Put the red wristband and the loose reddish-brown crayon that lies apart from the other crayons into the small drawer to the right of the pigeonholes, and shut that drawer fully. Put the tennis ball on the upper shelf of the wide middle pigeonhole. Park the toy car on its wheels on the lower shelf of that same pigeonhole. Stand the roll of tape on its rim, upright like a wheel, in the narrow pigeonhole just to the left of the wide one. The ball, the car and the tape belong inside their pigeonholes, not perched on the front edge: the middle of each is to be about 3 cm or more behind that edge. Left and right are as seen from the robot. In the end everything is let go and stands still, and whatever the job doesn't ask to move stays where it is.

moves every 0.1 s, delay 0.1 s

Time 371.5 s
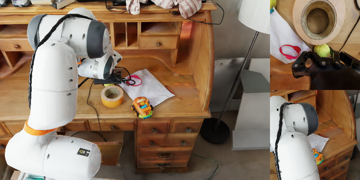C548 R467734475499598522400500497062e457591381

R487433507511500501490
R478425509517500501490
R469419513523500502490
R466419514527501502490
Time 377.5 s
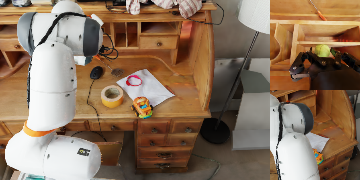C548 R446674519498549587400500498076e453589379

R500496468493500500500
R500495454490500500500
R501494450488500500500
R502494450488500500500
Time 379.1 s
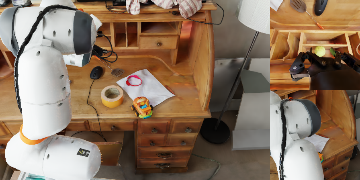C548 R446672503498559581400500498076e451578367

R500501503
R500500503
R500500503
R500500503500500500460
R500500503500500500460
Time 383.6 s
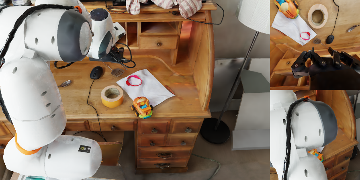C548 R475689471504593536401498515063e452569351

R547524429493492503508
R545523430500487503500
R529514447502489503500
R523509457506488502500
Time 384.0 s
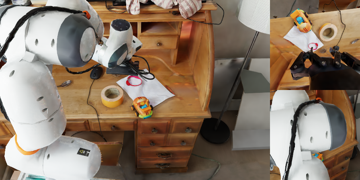C548 R491697453499596528400496508071e455569348

R516505466509489501500
R518506466511487501500
R520506465511487500500
R525508462512486500500
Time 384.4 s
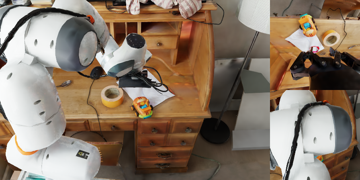C548 R498701443492593535400494495071e457568346

R523506466511487500500
R525508462513484501500
R518506470512486501500
R524509464515483502500
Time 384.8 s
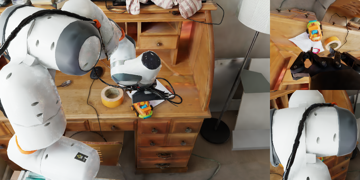C548 R507705434488589544402496481071e460568345

R530514458517479503500
R529514461516481503500
R528513467514485502500
R516507485510491501500
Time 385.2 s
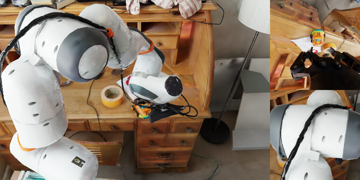C548 R515709421476582553408498462071e465569344

R506503498506495501500
R498500506503497501500
R496498507
R496498505
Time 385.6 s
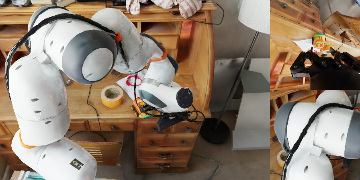C548 R519711417473579555410500456071e469570345

R496498504
R497499502
R499499501
hold
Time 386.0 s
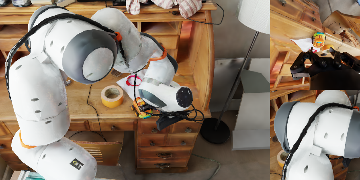C548 R518710419472578556411500455071e469570345

hold
hold
hold
hold
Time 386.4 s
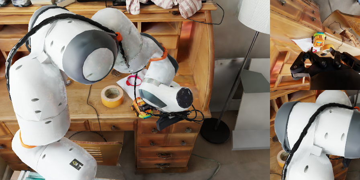C548 R518710418472578556410500456071e469570345

hold
hold
R497511505500502500500
R494522509500503500500
R493536512499503500500
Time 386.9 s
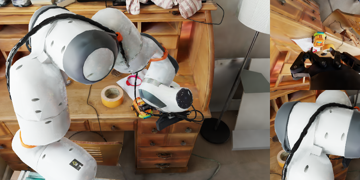C548 R518711419472577557410500457071e469571346

R493545512498502499500
R498543510497502498500
R501537508497501498500
R504524504497500498500
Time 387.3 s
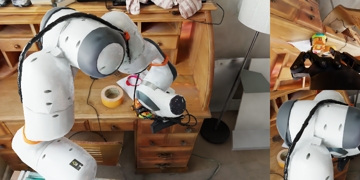C548 R514721423472576559409499459071e473575353

R505514502497500497500
R505506501498501497500
R504502500498501497500
R503502499498501497500
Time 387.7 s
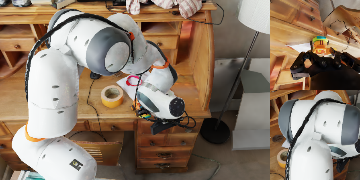C548 R514725424472576559409499459071e475578357

R502502498498500498500
R501502498
hold
hold
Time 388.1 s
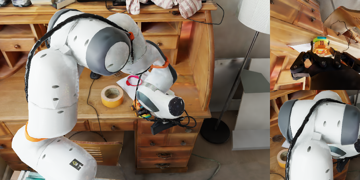C548 R515725424474577558409500459071e475578357

hold
hold
hold
hold
R500500498499500500460
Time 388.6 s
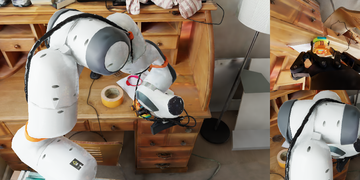C548 R515725424474577558409500459071e475578358

R500499499499500500460
R499499499499500500460
R499499499500500500460
R499499499500500500460
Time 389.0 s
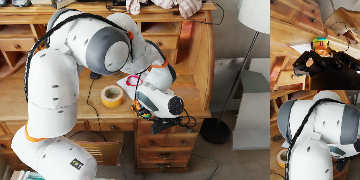C548 R515725424474578558409500459052e475578358

R499499499500500500460
R499499499500500500460
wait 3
R499489499
R499478499
R493465504500501500490
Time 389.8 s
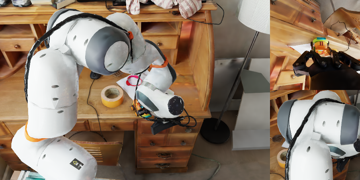C548 R515725424474578557409500459052e474577357

R486453511501503500490
R467452524501505500490
R450455534501507501490
R437460541501508501490
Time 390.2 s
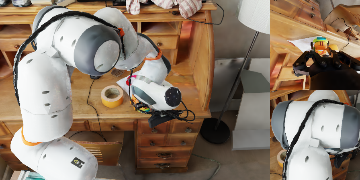C548 R512716428476578557408500461052e468573352

R432464545501510501490
R433467546501511500490
R435468546502511500490
R437468546502511501490
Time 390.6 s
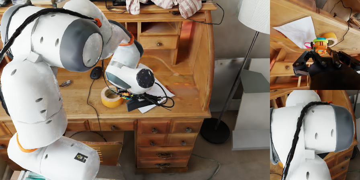C548 R491707441481579559405500470052e458569348

R439468547502511501490
R441468550502512501490
R440469553502512501490
R439470555502512501490
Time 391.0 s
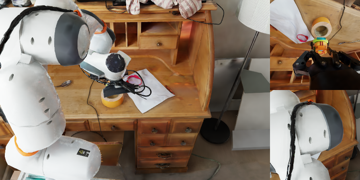C548 R472698454488579560402501479052e451568347

R439472556502512501490
R440477556501511502490
R442481556500511502490
R453488548500509502490
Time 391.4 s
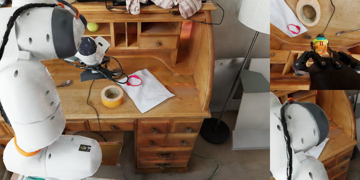C548 R453688467495578563401501490052e446569350

R464493541500508502490
R481499529500505502490
R495502521499504502490
R503503516499502502490
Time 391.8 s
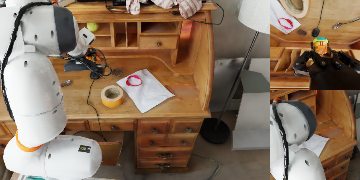C548 R440685475499577563400502496052e444571356

R505503513e506506512
R503502511e502504509
R500500513e498503506
R498498516e496502504
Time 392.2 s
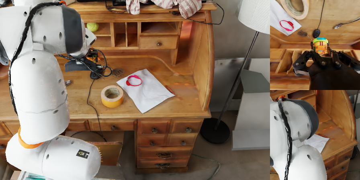C548 R442685475499578562400501498052e446573359

R496499516e495501502
R494502513e495501501
R494502511e495500500
R495502509e495499498
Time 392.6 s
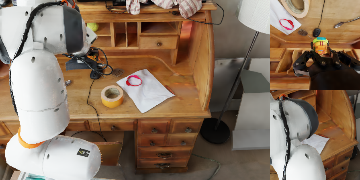C548 R442685477499578562400501498052e447573360

R497501508e495499497
R500501506e495497495
R501500503e495496493
Re495495491
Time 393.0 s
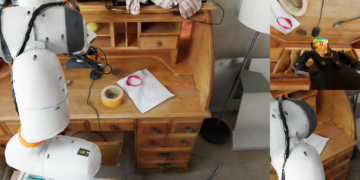C548 R441685479498578563400500497052e447574362

Re494494490
Re494494489
Re494494489
R501499499e497499498
R504499499500501499490e497499498
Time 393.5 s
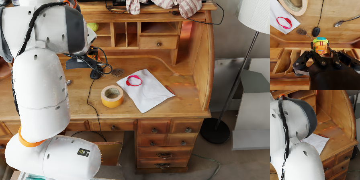C548 R441686479498578563400500497052e447575362

R508499500e497498497
R511498501501501498490e498498496
R513498500501502498490e498497495
R516497500501502498490e498496493
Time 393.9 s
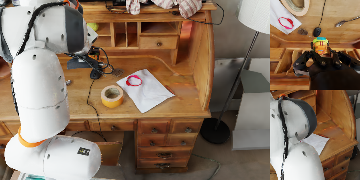C548 R444685479500578563400501498052e447575362

R515498498501502498490e498495492
R516498497501502498490e498495491
R516497497501502498490e498494489
R513495497502502498490e498493487
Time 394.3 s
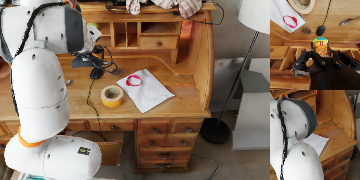C548 R450685481504577564400504501052e447575362

R508494496e498492486
R505494495e498491484
R500494494502500500490e498490483
R496494494e499490482
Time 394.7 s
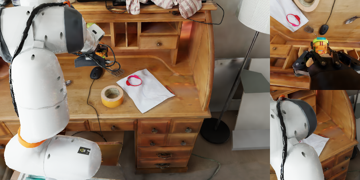C548 R454684483506576565400506502052e446575362

R491495493502499502490e499490481
R486497492501499502490e499489480
R481499490501498503490e499489480
R478501488500497504490e499489479
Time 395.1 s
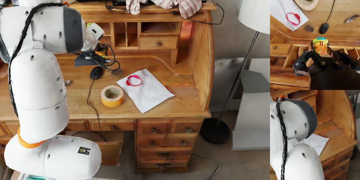C548 R453683484506575566400506502052e446574361

R477502487500497504490e500489478
R474505483499497505490e501489478
R473508478498497505490e501489478
R477508476497498505490e501489479
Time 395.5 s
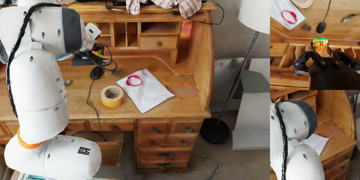C548 R448683484503574567400505500052e446573360

R483507476497499504490e500490481
R486505478497499504490e499491483
R490503482498499503490e499492485
R494501484e499493487
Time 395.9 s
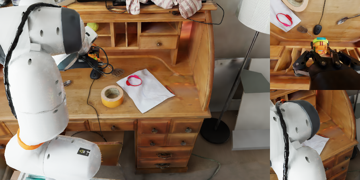C548 R443685482500575566400501498052e446572358

R497502485
R498502486
R497501487
R495501488
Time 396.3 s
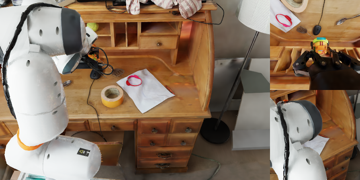C548 R443685481499575566400501498052e447572357

R496500489
R497500492
R498500496
hold
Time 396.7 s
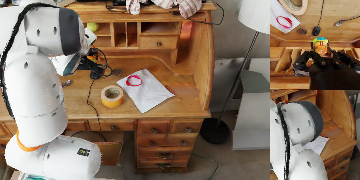C548 R442685478499576565400500498052e447571355

hold
hold
R500501502
R500500502
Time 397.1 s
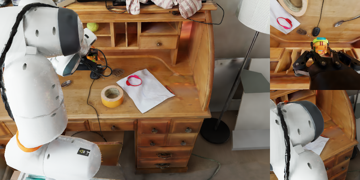C548 R442685477498576565400500498052e446571354

R500500502
R500500502
R500500502
R500500502
R500500502
R500500502
R500501502
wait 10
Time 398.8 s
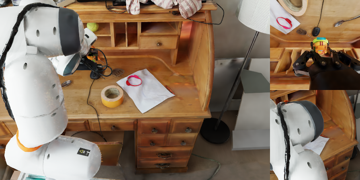C548 R442686478498576565400500498052e447571355

hold
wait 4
R500499511
R500499522
R500500536
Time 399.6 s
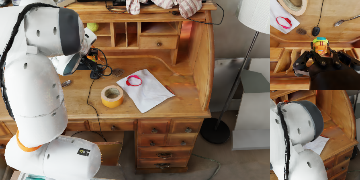C548 R442685479498576565400499498052e446571356

R499502546
R497503550
R497504551
R497504550
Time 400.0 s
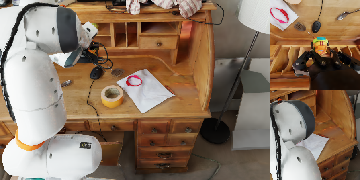C548 R442684490498576565400499498052e444574361

R498504549
R498503547
R497503545
R497504536
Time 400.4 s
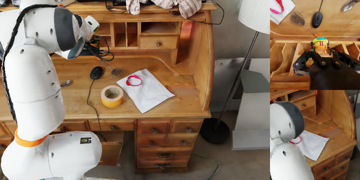C548 R442685503498576565400500497052e440580369

R496505528
R497504518
R497503510
R497501505
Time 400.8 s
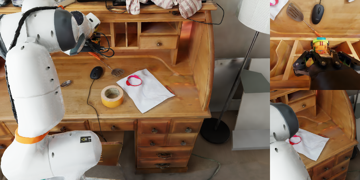C548 R442686511498576565400499498052e438584374

R497500502
R497500501
R497500501
R497501501
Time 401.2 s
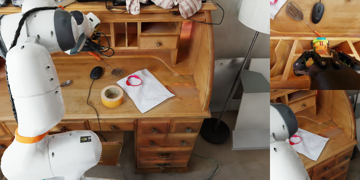C548 R442686512498576565400499498052e438584375

R498501501
hold
hold
hold
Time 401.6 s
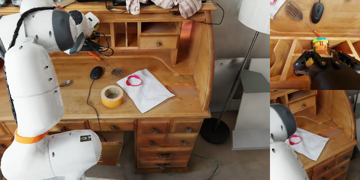C548 R441686512498576565400500498052e437585375

hold
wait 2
R500500499500500500520
R500500499500500500520
R500500499500500500520
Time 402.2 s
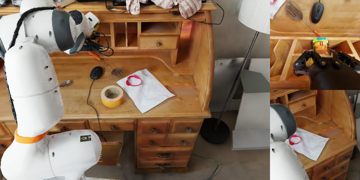C548 R441686512498576565400500498055e437585375

R500500499500500500514
R500500488500500500506
R500499476
R503497458
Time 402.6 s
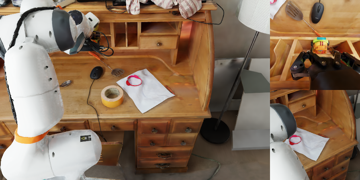C548 R441687512498576565400500498072e438584374

R505493442
R526491445
R546491453
R570492468500499499494
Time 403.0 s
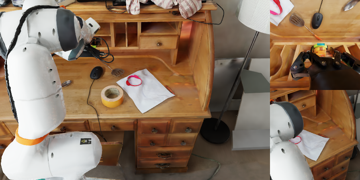C548 R443688502498577564400498498072e443581370

R584494480501500498494
R587497488501499498493
R583500492
R579503496500498499495
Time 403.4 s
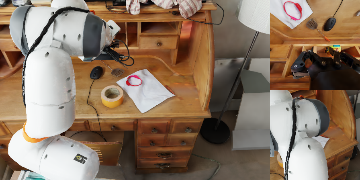C548 R469687496499577564400499500065e459578366

R578504501
R578503505501497500495
R578503508501497500500
R579503509502497500495
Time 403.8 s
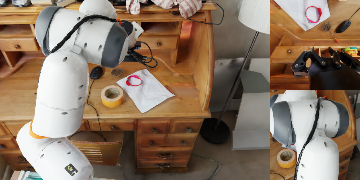C548 R495689494500577563400500500060e473581364

R580503510
R578503511502498500495
R577503511
R562502511
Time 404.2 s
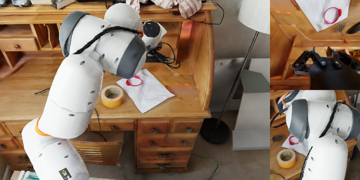C548 R521690494500578563400500500054e484586363

R549502511
R527500510502497500500
R512499509501497500500
R502498507
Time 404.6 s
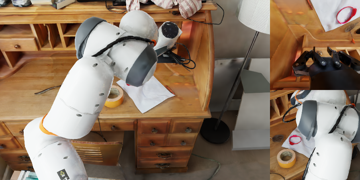C548 R536692495499577564400499500053e490591364

R499497505
R499497503
R499497503
R499498502
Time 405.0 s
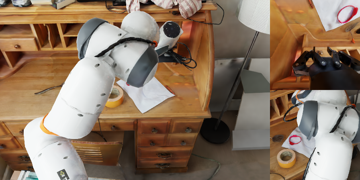C548 R536691496498577564400499499053e491592364

R499498501
hold
hold
hold
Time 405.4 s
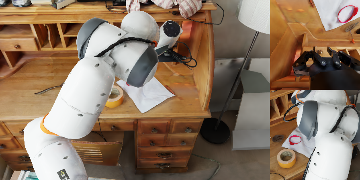C548 R536691497498577564400500497053e491592365

R499500506
R499501512
R498503519
R499504525
R500505525
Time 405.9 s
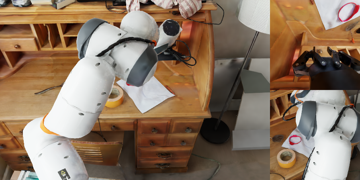C548 R535691500497577564400500496053e491593366

R501505523
R502504516
R504503509
R504502504
